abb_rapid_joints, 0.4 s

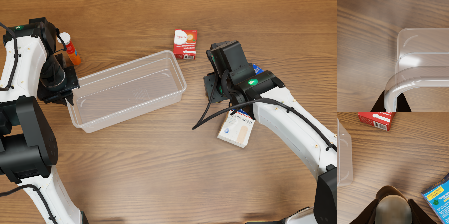R joints 25 95 66 -33 6 10, 380 -98 131, 49 12 -86, 24 -97 0, 29. L joints 9 121 97 -77 2 -11, 357 297 89, -18 -7 -98, 32 -95 1, 9. Camera 28 37 923, 33 -1 -94, -3 -100 0
T_ROB_R: MoveAbsJ [24.6,95.3,66.3,-33.0,5.6,9.6], vmax, fine, tool0;
T_ROB_R: g_MoveTo 29.2;
T_ROB_L: MoveAbsJ [9.1,121.1,97.2,-76.7,2.2,-10.8], vmax, fine, tool0;
T_ROB_L: g_MoveTo 8.8;

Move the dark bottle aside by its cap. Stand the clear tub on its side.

T_ROB_R: MoveAbsJ [21.0,102.3,80.5,-36.6,6.7,10.7], vmax, fine, tool0;
T_ROB_R: g_MoveTo 15.1;
T_ROB_L: MoveAbsJ [8.6,120.2,95.8,-76.2,1.3,-8.8], vmax, fine, tool0;
T_ROB_L: g_MoveTo 0.0;
